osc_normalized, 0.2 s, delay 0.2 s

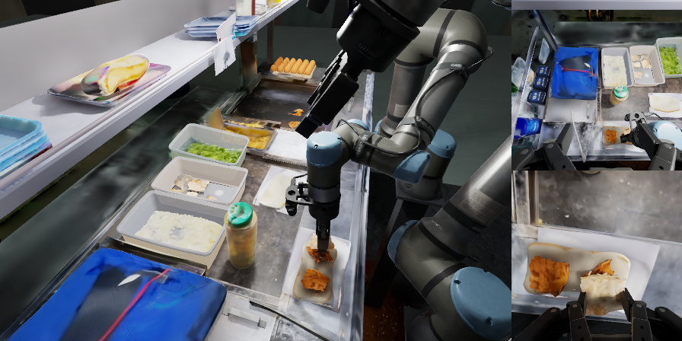R 317 170 83, -10 -2 -99, 15 -99 0, 50. L 375 332 526, 49 -1 -87, 0 -100 2, 88. Camera 321 747 740, 25 -76 -60, -95 -31 0

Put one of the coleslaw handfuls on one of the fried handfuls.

[-0.002, -0.004, -0.059, 0.000, 0.000, 0.000, 0.31, 0.000, 0.000, 0.000, 0.000, 0.000, 0.000, -1.00]
